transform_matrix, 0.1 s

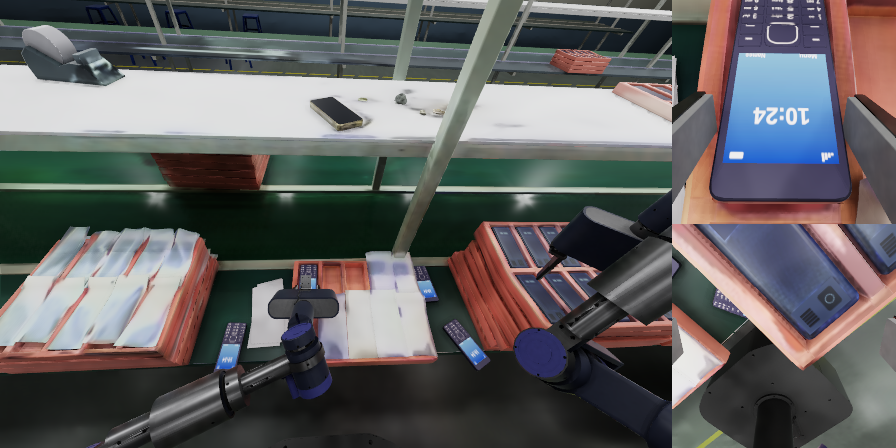R 423 -477 313, -3 -1 -100, -68 -73 2, 89. L 557 65 77, 67 -1 -74, -2 -100 0, 56. Camera 203 37 754, 67 -8 -74, -6 -100 5
right matrix: 0.731 -0.681 -0.027 0.423 -0.682 -0.731 -0.007 -0.477 -0.015 0.024 -1.000 0.313; gripper: 0.089
left matrix: 0.742 -0.020 0.670 0.557 -0.015 -1.000 -0.012 0.065 0.670 -0.001 -0.743 0.077; gripper: 0.056

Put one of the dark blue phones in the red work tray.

right matrix: 0.732 -0.681 -0.028 0.423 -0.682 -0.732 -0.008 -0.477 -0.015 0.026 -1.000 0.313
left matrix: 0.742 -0.018 0.670 0.557 -0.014 -1.000 -0.011 0.066 0.670 -0.002 -0.742 0.073; gripper: 0.051
